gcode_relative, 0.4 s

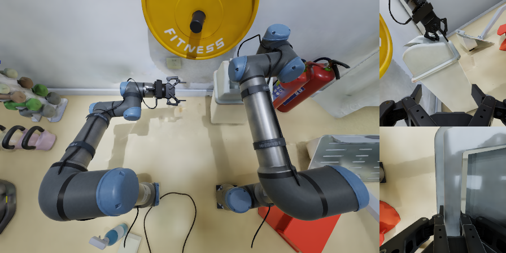R 514 -351 398, -9 -4 -100, 100 1 -9, 22. L 532 -32 381, 12 -97 -20, -86 0 -52, 88. Camera 72 -47 1022, 37 -1 -93, 1 -100 1

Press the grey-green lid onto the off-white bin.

T1 G91 G1 X0.4 Y-8.2 Z-0.7 A0.2 B-0.2 C0.0 S0.0
T2 G91 G1 X0.0 Y0.0 Z0.0 A0.0 B0.0 C0.0 S87.6
